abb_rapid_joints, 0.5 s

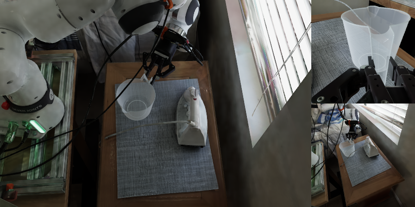R joints 11 66 29 -89 -40 73 3, 349 141 88, -52 -79 -33, -84 54 6, 25. Camera 331 -498 1036, 3 49 -87, 100 -7 0
MoveAbsJ [11.1,66.1,28.8,-89.1,-40.2,72.6,2.8], vmax, fine, tool0;
g_MoveTo 25.2;

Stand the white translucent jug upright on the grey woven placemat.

MoveAbsJ [14.9,73.1,26.8,-78.0,-41.7,66.3,2.5], vmax, fine, tool0;
g_MoveTo 0.3;
